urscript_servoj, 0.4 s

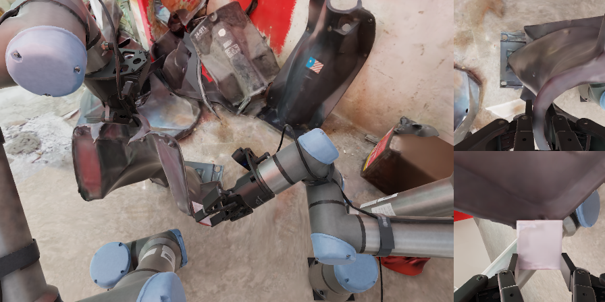R joints -4 -59 -128 -30 111 82, 66 75 407, -30 76 -57, 7 -58 -81, 49. L joints -72 -63 -78 -128 81 113, 261 252 529, 7 -14 -99, -99 9 -8, 16. Camera -134 40 980, 57 -2 -82, 1 -100 3
servoj([-0.0697, -1.0332, -2.2390, -0.5240, 1.9315, 1.4376]) # right
rq_move(112) # right
servoj([-1.2559, -1.1004, -1.3687, -2.2263, 1.4146, 1.9687]) # left
rq_move(208) # left

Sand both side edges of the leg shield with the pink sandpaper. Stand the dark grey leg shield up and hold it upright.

servoj([-0.0753, -1.0510, -2.2617, -0.4568, 1.9413, 1.4499]) # right
rq_move(144) # right
rq_move(254) # left
